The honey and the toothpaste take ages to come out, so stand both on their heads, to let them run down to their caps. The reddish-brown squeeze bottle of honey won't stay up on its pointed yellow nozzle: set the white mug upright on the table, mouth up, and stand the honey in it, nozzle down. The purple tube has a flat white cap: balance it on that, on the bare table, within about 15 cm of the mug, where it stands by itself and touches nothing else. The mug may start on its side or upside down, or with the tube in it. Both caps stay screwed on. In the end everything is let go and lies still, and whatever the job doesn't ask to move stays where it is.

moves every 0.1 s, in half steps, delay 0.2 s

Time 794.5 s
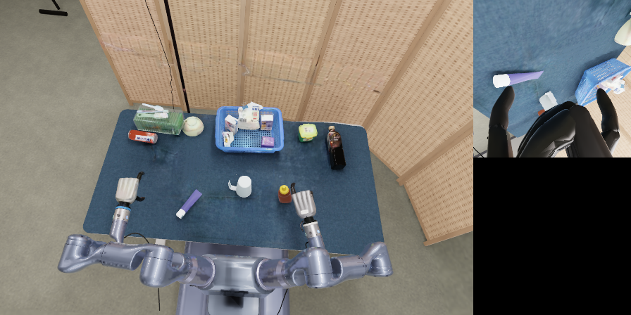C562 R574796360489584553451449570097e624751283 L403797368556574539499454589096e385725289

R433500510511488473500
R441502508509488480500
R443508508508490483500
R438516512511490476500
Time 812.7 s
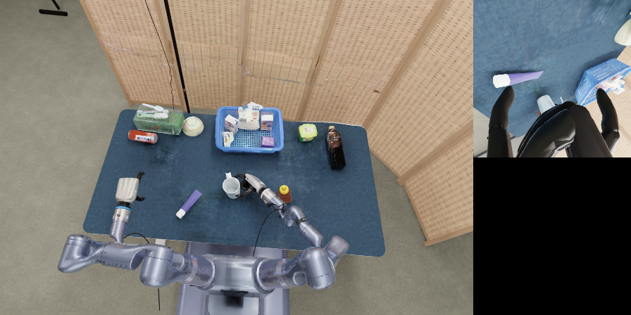C562 R505822376403509475475499597067e595779295 L403797368556574539499454589096e385725289

hold
R499496503
hold
hold
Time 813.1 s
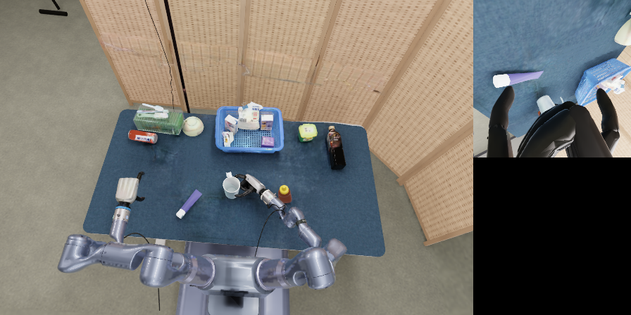C562 R504822376403500477477500597067e593781293 L403797368556574539499454589096e385725289

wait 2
R499508498
R499518498
R500516500
R501512502
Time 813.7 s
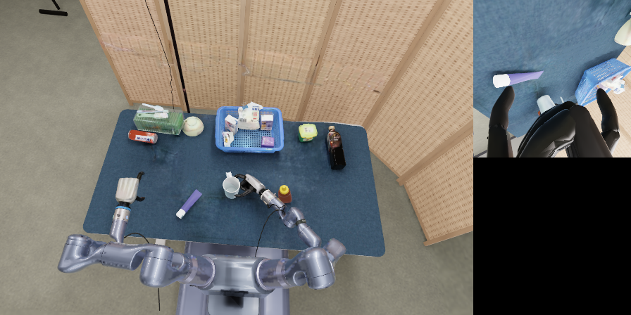C562 R504823376403500477477499597067e592782293 L403797368556574539499454589096e385725289

R500512500
R500514500
R500514500
R500510500
